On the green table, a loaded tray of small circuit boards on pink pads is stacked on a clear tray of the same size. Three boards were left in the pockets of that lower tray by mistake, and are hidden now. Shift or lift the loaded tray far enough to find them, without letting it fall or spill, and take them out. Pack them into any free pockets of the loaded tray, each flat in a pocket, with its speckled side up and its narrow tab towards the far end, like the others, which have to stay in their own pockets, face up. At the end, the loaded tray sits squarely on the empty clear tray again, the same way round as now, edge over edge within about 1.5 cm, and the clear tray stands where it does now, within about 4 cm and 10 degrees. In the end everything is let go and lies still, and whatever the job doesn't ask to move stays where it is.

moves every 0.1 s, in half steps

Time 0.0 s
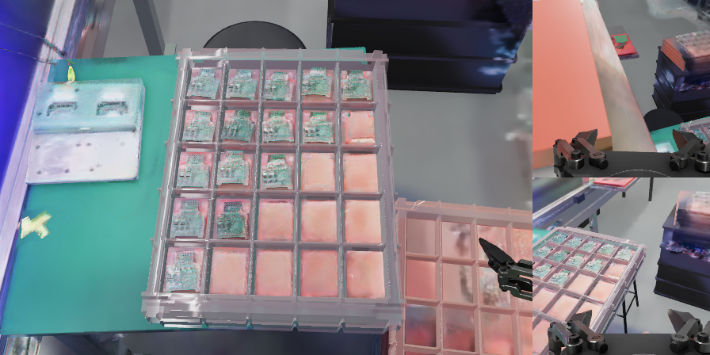C561 R566664322470557576593501536090e557632179 L372593355525559577595498470089e373538213

R500502504500498498500e504502502
R497510516500494494500e515504513
R490522535503488488500e530508528
R483532555505482482500e545512543
R472540570505474476500e560514560
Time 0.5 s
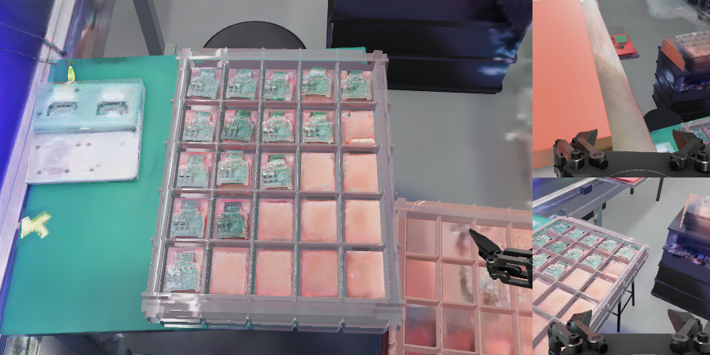C561 R565670330469559575589490545090e563633186 L372593355525559577595498470089e373538213

R461544582506466468500e569512576
R448544593508460462500e577508591
R436544602511454459500e578502605
R422542603513448453500e577494619
R412540603515442449500e572482631
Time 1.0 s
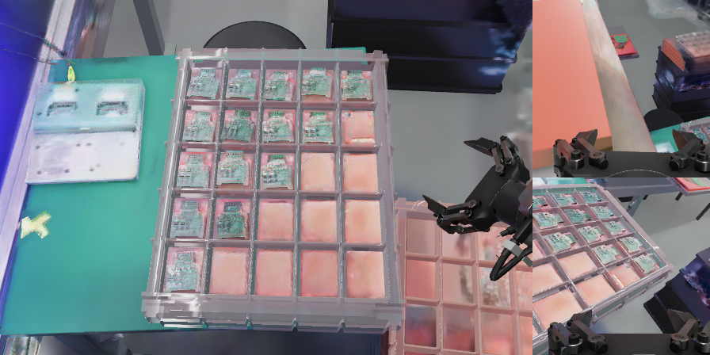C561 R552681353466565568556455570090e580633209 L372593355525559577595498470089e373538213

R402540594517436445500e566468638
R403540584518432441500e555454644
R404540570516428437500e543442647
R412542557516426435500e531430646
R425542542514424435500e516418639
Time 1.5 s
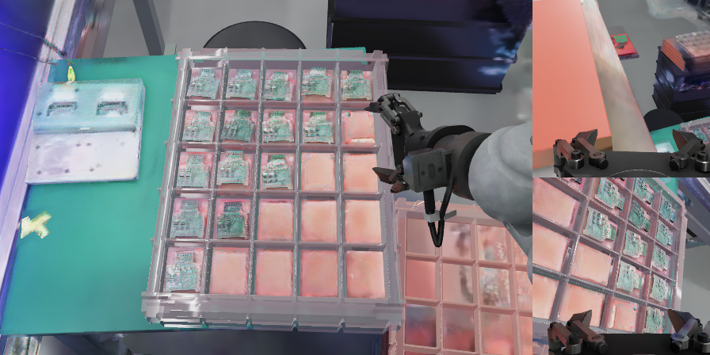C561 R530692371465574557476434571090e591621242 L372593355525559577595498470089e373538213

R448546527510426432500e502410628
R469550514506428434500e491406620
R498540506504432434500e480398603
R525526510504438436500e471400588
R542522503500446440500e465406574
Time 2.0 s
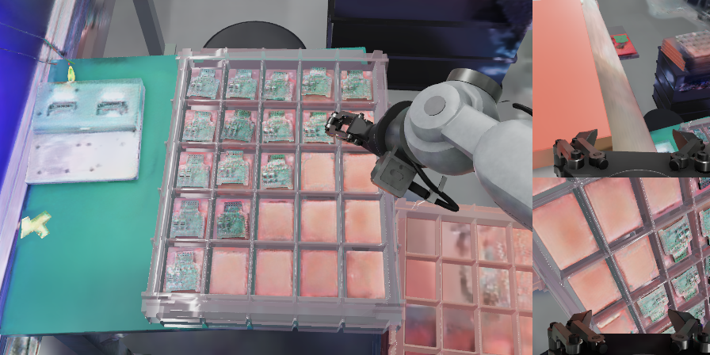C561 R528703373481588544412465532090e588599268 L372593355525559577595498470089e373538213

R556516501497454446500e462414560
R558506502497462452500e463426548
R558498504496470460500e468440536
R546494503496478472500e474454524
R532494504499488482500e483472513
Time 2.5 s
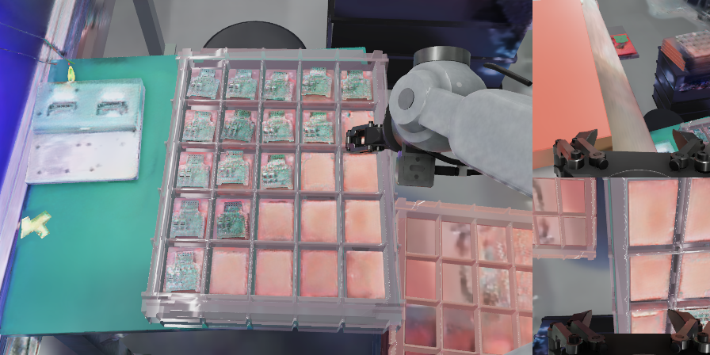C561 R540704373501592539400498506090e581584277 L372593355525559577595498470089e373538213

R516496503500496492500e492488506
hold
hold
hold
hold
R500504502500500500460
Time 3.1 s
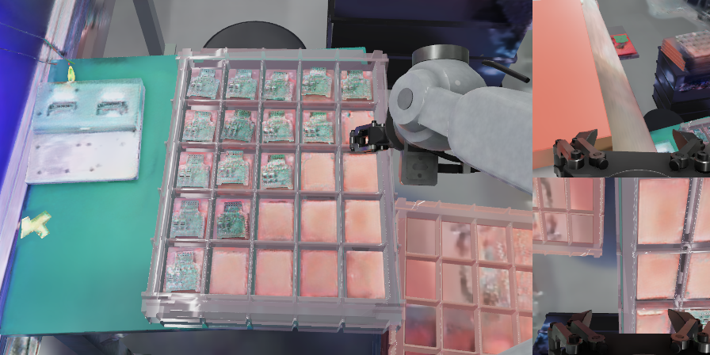C561 R542704374502592539400500505085e580583278 L372593355525559577595498470089e373538213

R500508502500500500460
R500510502500500500462
R500508504500500500481
R500508506500500500492
R500510506
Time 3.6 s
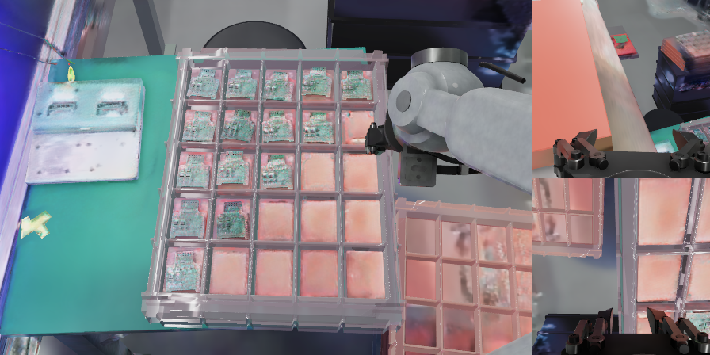C561 R542706374502592539400500505042e580583280 L372593355525559577595498470089e373538213

R500510506
R500508504
R500508504
R500508506
R500510506
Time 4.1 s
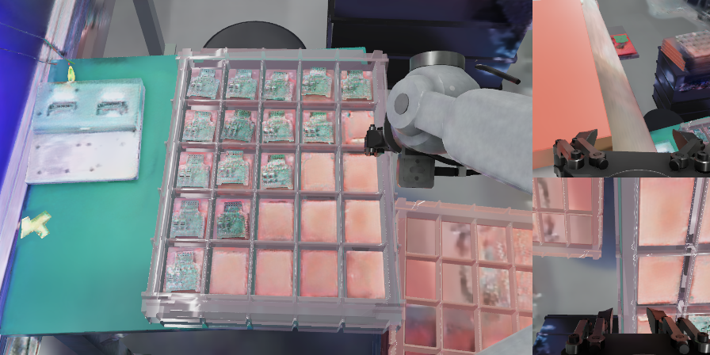C561 R542708375502592538400500505042e579583281 L372593355525559577595498470089e373538213

R500508506
R500510504
R500508504
R500510502
R498508502
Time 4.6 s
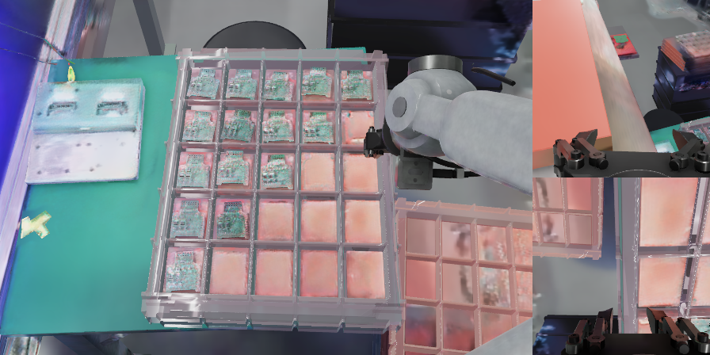C561 R542710375502592538400500505042e579584283 L372593355525559577595498470089e373538213

R500510502
R500510502
R500510502
R498508502
R500508502
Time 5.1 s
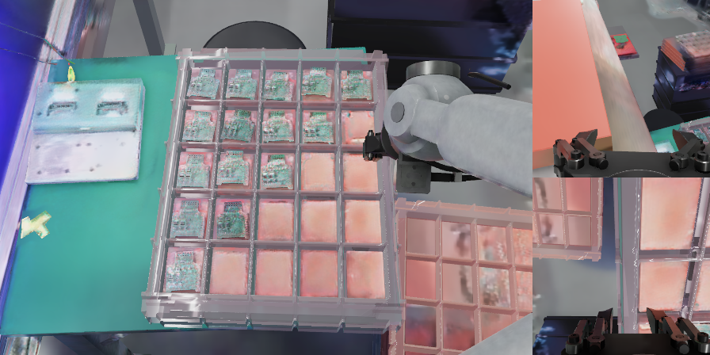C561 R542713375502592538400500505042e578585284 L372593355525559577595498470089e373538213

R500510502
R500510502
R498510502
R498510502
R500510502
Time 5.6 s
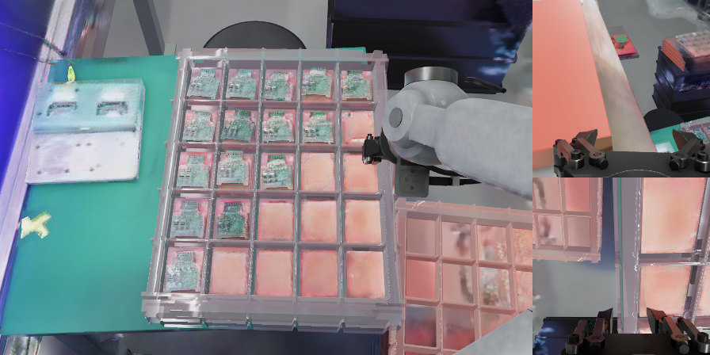C561 R541715375502592538400500505042e578586286 L372593355525559577595498470089e373538213

R500510502
R500508502
R500500500
R500500500
hold
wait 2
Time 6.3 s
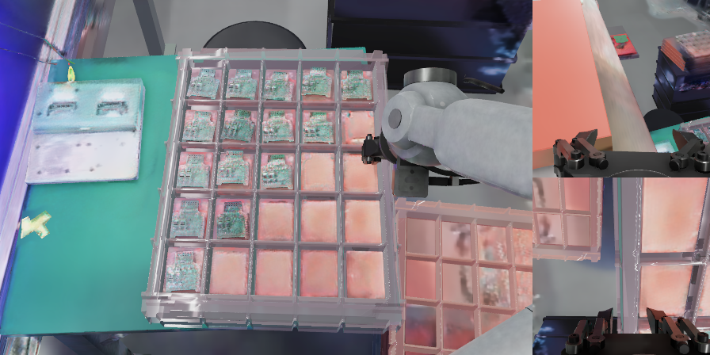C561 R541716376502592539400500505042e578586286 L372593355525559577595498470089e373538213

R500502500500500500460
R500500500500500500460
R500500500500500500471
R498500500500500500482
R498500500500500500482
R498500500500500500482
R498492500502500506490
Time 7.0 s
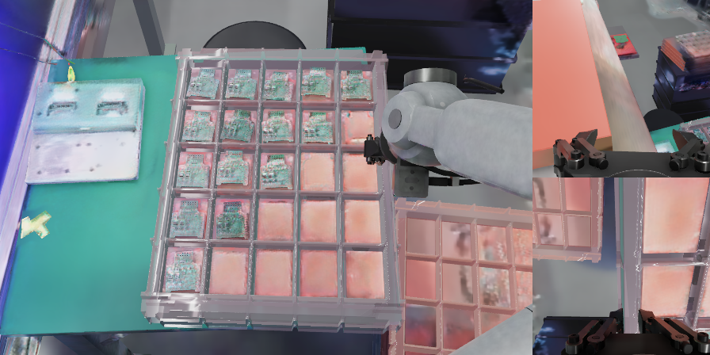C561 R542716376502592539400500505019e578586286 L372593355525559577595498470089e373538213

R498486500501500512490
R512486503501502510490
R526490508
R528494506
R530496506
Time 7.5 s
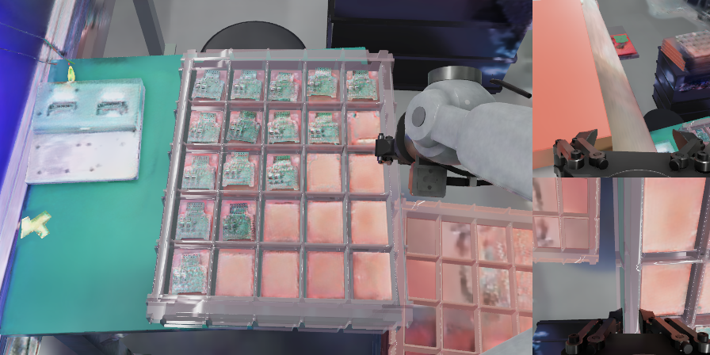C561 R545715375497592538400495505020e581587281 L372593355525559577595498470089e373538213

R532496506
R536494506
R538494504
R530494506
R528496506
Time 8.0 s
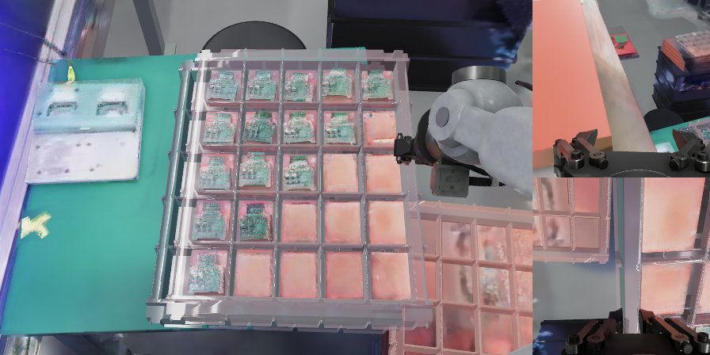C561 R551715375497592538400495505020e583589278 L372593355525559577595498470089e373538213

R530496506
R536496504502504500490
R536496504
R534496506e500492494
R532494506e496488498
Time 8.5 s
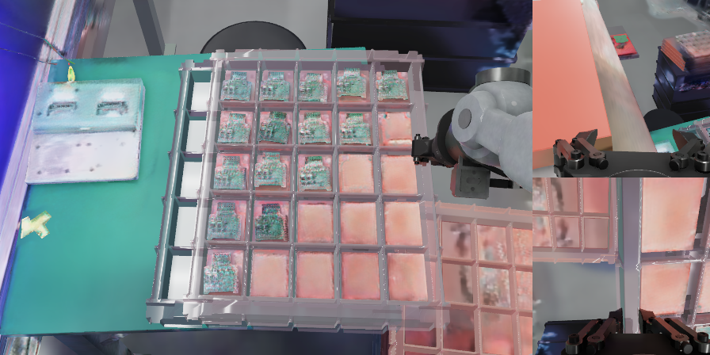C561 R558715374497592538400494506020e584589275 L372593355525559577595498470089e373538213

R530492508
R528492508
R524494505
R524496505
R522496505e496490502
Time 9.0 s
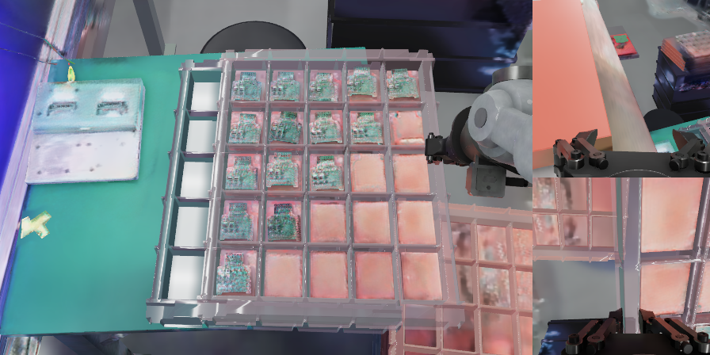C561 R562715374497592538400495506020e584588274 L372593355525559577595498470089e373538213

R520496505e496488504
R520494505502502498490
R518494507
R518494507
R516496505
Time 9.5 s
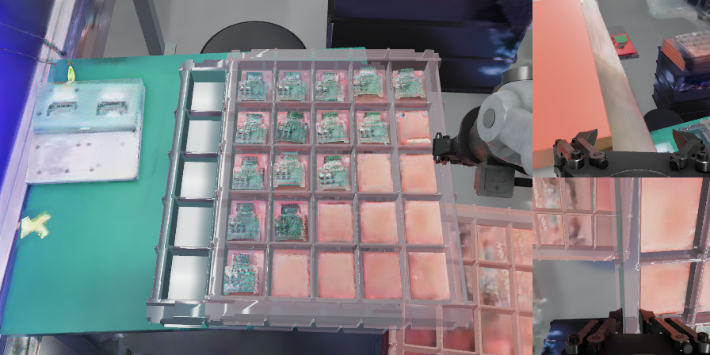C561 R565715375498592539400495507020e583587274 L372593355525559577595498470089e373538213

R516496505
R516496505
R518496505
R518496505
R518496505500502500490
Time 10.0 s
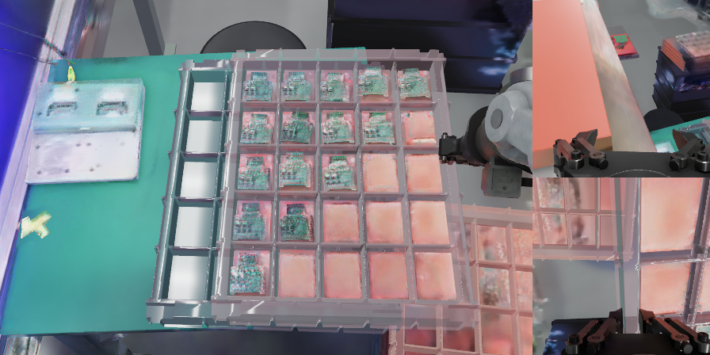C561 R567715375498592538400495507020e584587274 L372593355525559577595498470089e373538213

R518496505
R516496505
R514496503
R510496503
R508496504
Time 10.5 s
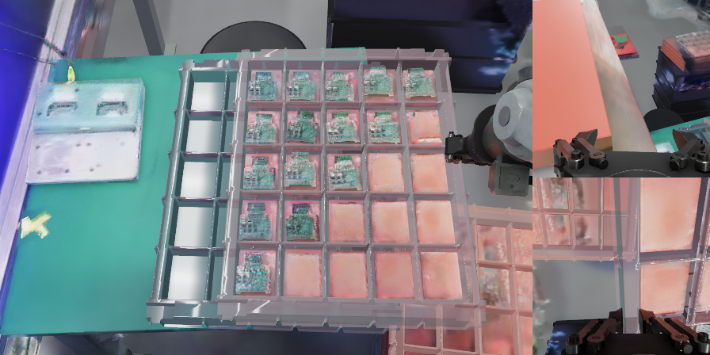C561 R569715375498592538400495507020e584588274 L372593355525559577595498470089e373538213

R506496504
R506496504
R506496504
R506498504
R504498502
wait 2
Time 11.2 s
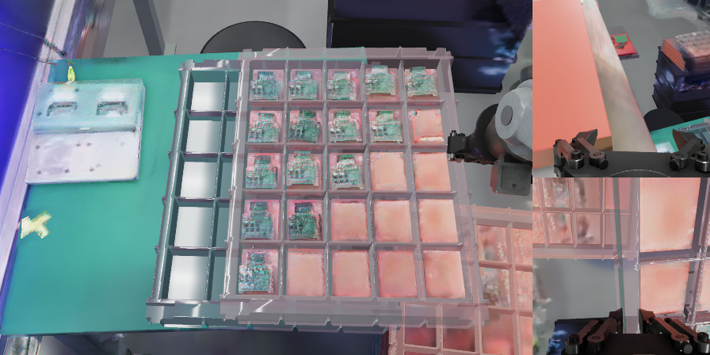C561 R570714375498592539400495508020e584588274 L372593355525559577595498470089e373538213

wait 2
R488500501
R476500503
R464500502
R464500500
R464500498
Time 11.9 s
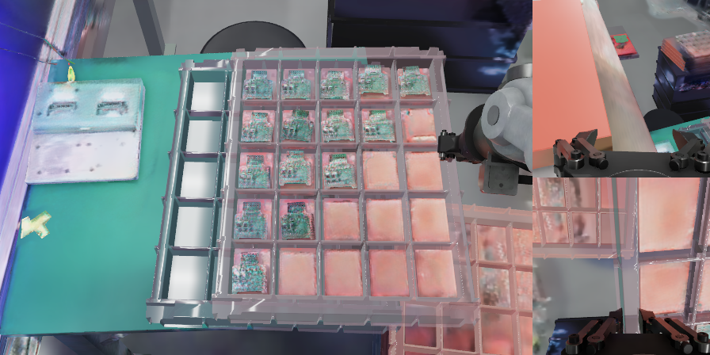C561 R567714375499592539400496508020e583587275 L372593355525559577595498470089e373538213

R464500500
R454500499
R454500499
R454500499
R462500500
